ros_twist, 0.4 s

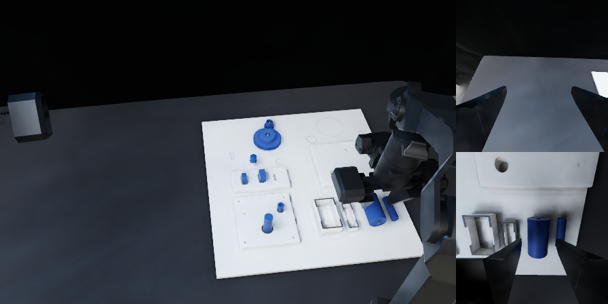R 265 -353 51, 4 0 -100, -3 -100 0, 47. L 352 254 274, 76 1 -65, 2 -100 0, 86. Camera -117 -21 701, 64 -9 -76, -15 -99 -1

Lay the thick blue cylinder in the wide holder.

right_twist: {linear: {x: 0.000, y: 0.000, z: -0.023}, angular: {x: 0.00, y: 0.00, z: 0.00}}
right_gripper: {position: 0.046}
left_twist: {linear: {x: 0.000, y: 0.000, z: 0.000}, angular: {x: 0.00, y: 0.00, z: 0.00}}
left_gripper: {position: 0.086}
